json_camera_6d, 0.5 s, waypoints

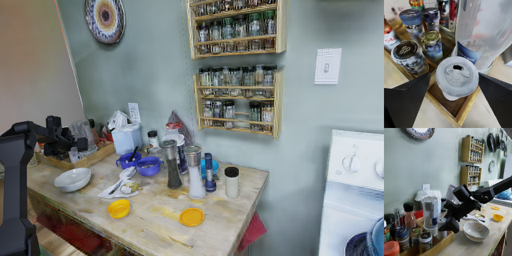R -583 112 1109, -6 33 94, 98 -15 11, 74. Camera 533, -10 -93 -35
{"arm": {"position": [-0.583, 0.112, 1.109], "rotation": [-0.175, -0.931, 0.320, 0.983, -0.147, 0.111], "gripper": 0.074}}

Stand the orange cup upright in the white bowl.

{"arm": {"position": [-0.581, 0.071, 1.040], "rotation": [-0.175, -0.931, 0.321, 0.983, -0.147, 0.111], "gripper": 0.086}}
